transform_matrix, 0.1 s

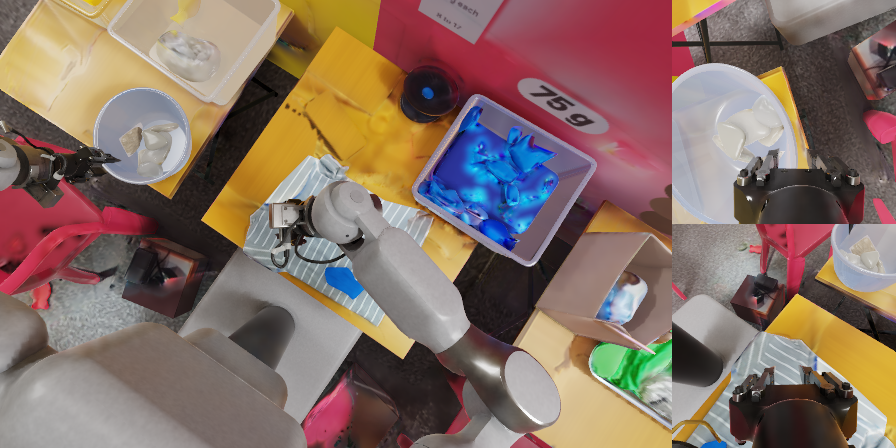R 265 113 101, -29 38 -88, 79 62 0, 32. L 155 543 21, 28 -5 -96, -92 25 -28, 35. Camera 298 -25 972, 5 4 -100, 57 -82 0
right matrix: -0.543 0.788 -0.291 0.265 0.692 0.616 0.375 0.113 0.475 0.002 -0.880 0.101; gripper: 0.032
left matrix: -0.260 -0.924 0.281 0.155 -0.965 0.255 -0.054 0.543 -0.021 -0.285 -0.958 0.021; gripper: 0.035

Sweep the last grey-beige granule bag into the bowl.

right matrix: -0.542 0.788 -0.293 0.265 0.693 0.616 0.375 0.113 0.476 0.001 -0.880 0.101
left matrix: -0.259 -0.924 0.281 0.149 -0.966 0.255 -0.052 0.546 -0.024 -0.285 -0.958 0.043
